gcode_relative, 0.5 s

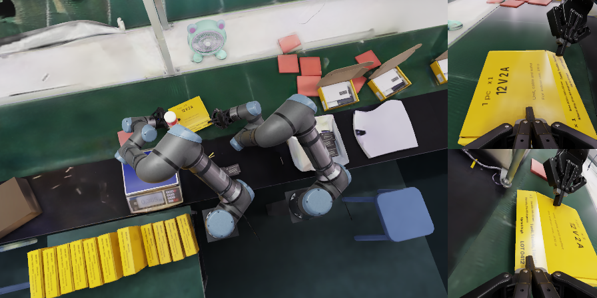R 567 162 52, 15 76 -63, 86 21 47, 0. L 611 342 63, 18 -75 -64, -97 -24 0, 0. Camera 30 210 1485, 24 -6 -97, -21 -98 1

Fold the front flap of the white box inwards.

T1 G91 G1 X4.6 Y1.0 Z-9.9
